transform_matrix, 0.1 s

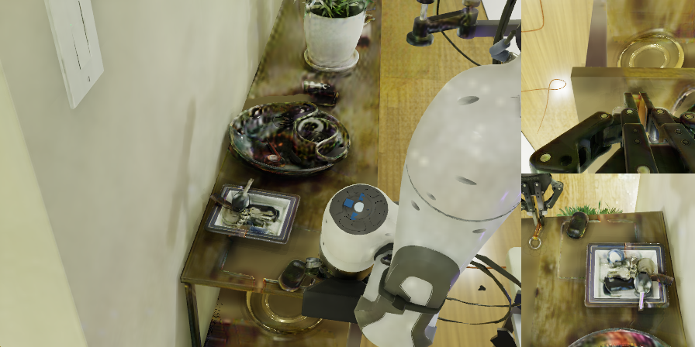R 423 -197 18, 1 -44 -90, 100 0 1, 9. Camera 448 501 803, 13 -77 -62, -99 -17 0
matrix: -0.001 1.000 0.008 0.423 0.898 0.005 -0.441 -0.197 -0.441 0.006 -0.897 0.018; gripper: 0.009

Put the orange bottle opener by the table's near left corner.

matrix: -0.003 1.000 0.007 0.421 0.899 0.005 -0.438 -0.196 -0.438 0.005 -0.899 0.019; gripper: 0.000
